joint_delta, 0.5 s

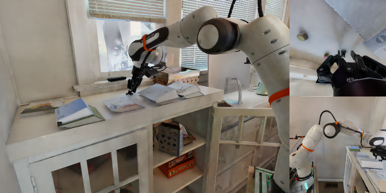R joints -17 34 -3 -77 15 128 -36, 768 -227 25, 34 7 -94, -15 99 2, 49. Camera 127 547 277, 55 -79 -27, -82 -57 -3

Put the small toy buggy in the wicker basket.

R502521501516501521497461
